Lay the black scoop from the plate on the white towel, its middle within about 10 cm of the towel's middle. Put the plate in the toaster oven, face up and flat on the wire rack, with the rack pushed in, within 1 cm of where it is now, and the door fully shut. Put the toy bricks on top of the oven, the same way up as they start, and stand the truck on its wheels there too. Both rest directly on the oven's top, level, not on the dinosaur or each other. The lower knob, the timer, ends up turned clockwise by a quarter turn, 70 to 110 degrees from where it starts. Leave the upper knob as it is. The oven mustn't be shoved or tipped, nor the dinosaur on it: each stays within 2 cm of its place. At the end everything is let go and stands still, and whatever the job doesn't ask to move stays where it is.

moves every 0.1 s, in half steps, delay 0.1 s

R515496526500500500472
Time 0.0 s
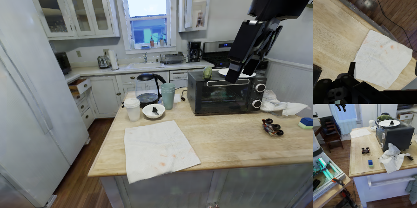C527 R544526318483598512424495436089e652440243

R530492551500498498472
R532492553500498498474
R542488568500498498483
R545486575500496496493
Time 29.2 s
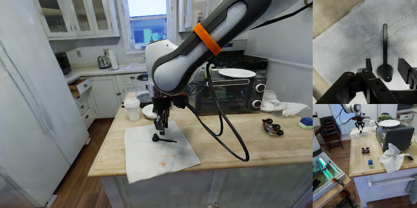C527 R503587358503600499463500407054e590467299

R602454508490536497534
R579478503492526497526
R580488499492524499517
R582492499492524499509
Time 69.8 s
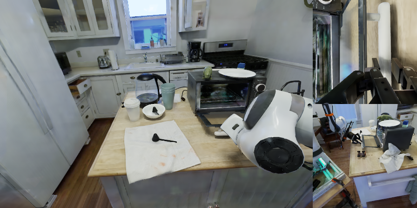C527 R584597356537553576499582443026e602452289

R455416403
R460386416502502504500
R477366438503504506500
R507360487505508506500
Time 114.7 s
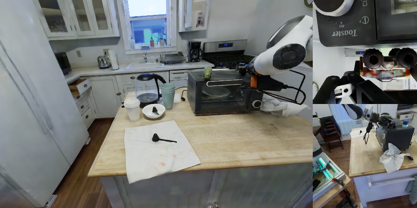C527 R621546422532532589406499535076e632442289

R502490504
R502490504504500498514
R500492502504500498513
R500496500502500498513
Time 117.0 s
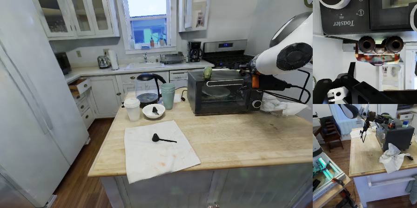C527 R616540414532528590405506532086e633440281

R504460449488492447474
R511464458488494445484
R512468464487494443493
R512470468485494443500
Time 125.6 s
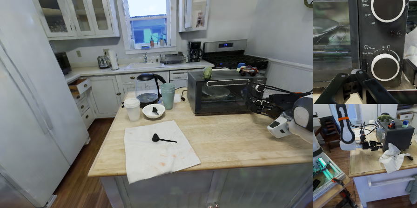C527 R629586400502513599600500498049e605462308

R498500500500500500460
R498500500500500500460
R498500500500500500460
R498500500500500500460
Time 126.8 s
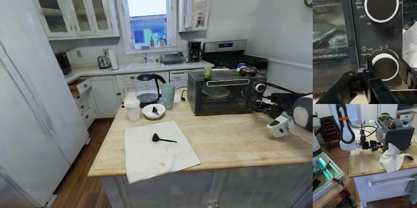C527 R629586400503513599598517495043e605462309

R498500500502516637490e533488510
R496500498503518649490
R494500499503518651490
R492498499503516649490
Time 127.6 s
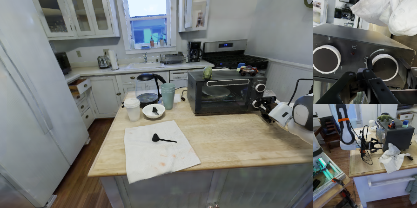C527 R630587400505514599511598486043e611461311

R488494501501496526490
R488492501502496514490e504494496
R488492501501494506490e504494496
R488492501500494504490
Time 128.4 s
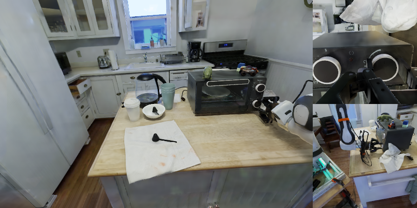C527 R631587400505514599499599486043e611461311

R488492501
R488492501502494500518
R488492501502494500518
R488492501502494500518
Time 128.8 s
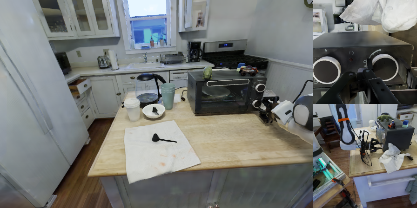C527 R630587400504514599499599486048e611461311

R492492499502496500512
R504494498
R508494497
R510494497
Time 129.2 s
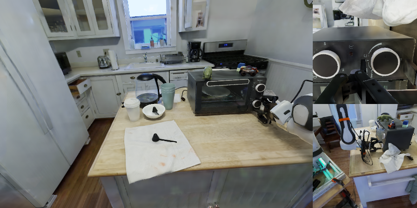C527 R628586400502514599500599486060e610461310

R507494495
R506496495
R503498494
R502498496
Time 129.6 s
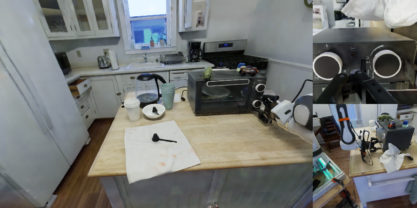C527 R629586400502513599500599487060e611461310

hold
R501494476
R498490452
R498484432
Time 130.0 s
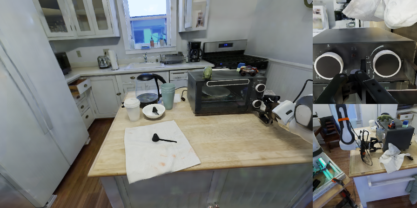C527 R630585398502513599500599487060e611460309

R493480426e489472457
R492478430e485474453
R493478442
R497480456
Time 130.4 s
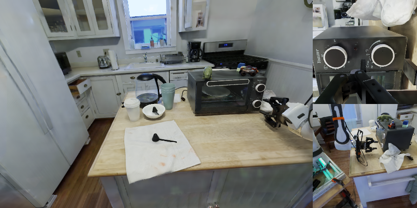C527 R628584388500514599500599486060e611457305

R502480466
R505482473
R508482479e484488468
R506482481e478490468
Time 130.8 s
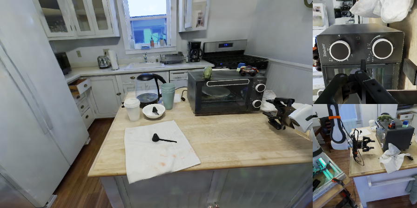C527 R628582383500514599499599486060e610455302

R502484482
R500488482
R502490486
R507490493
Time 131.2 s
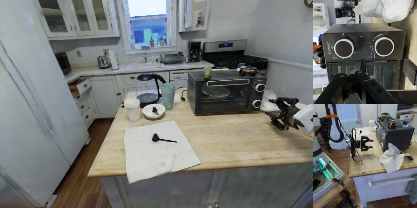C527 R628580380500514599500599486060e609453299

R508492497e488498483
R506492501e486500485
R504496502
hold
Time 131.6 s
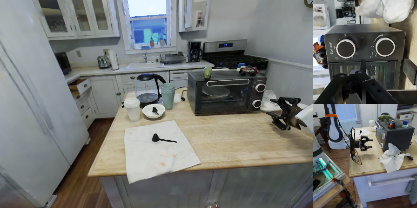C527 R628579380500514599499599486060e609453298

R504500502
R504502502
R502504502
R502506504
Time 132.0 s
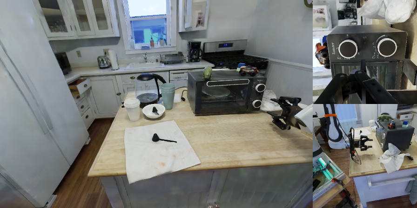C527 R628579379502513599500599487060e608453297

R502506504
R500506504
R500504504
R498504504
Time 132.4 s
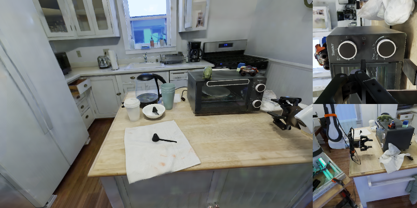C527 R629579379502513599500599487060e608453297

R498502504
R498502504
hold
hold
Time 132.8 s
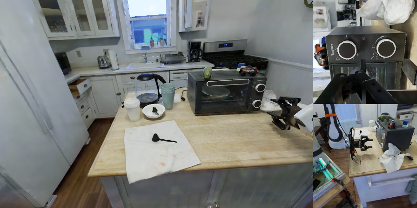C527 R629579380502513599500599487060e607453297

hold
hold
hold
hold
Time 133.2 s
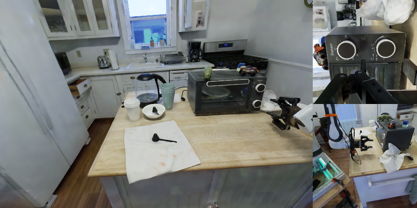C527 R629579380502513599500599487060e607453297

hold
hold
hold
hold
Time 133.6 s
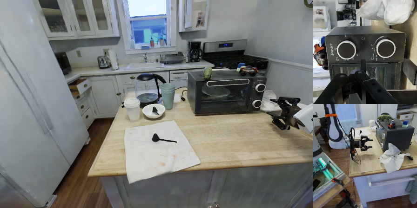C527 R629579380502513599500599487060e607453297

hold
hold
hold
hold
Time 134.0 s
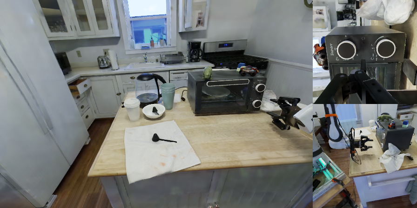C527 R629579380502513599500599487060e607453297

hold
hold
hold
hold
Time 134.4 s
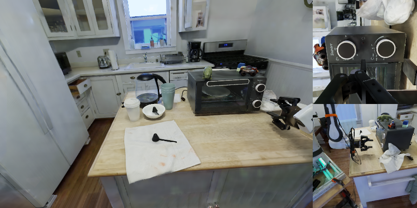C527 R629579380502513599500599487060e607453297

done
